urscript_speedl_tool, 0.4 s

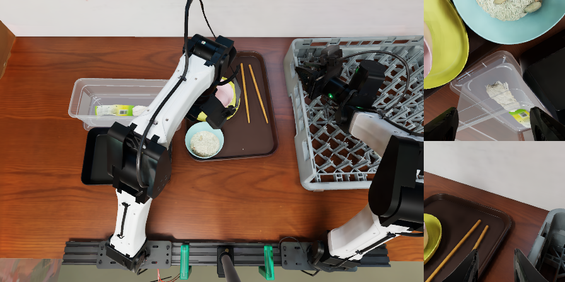R 262 627 443, -55 29 78, 83 8 56, 25. L -65 646 324, -29 96 7, -53 -10 -84, 54. Camera 792, 0 94 33, 100 0 0

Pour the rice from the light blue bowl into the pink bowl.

speedl(in_tool([0.007, -0.021, -0.123, -0.02, 0.29, -0.35]), a=5) # right
rq_move(182) # right
speedl(in_tool([0.111, -0.040, 0.017, -0.05, -0.08, 0.20]), a=5) # left
rq_move(101) # left
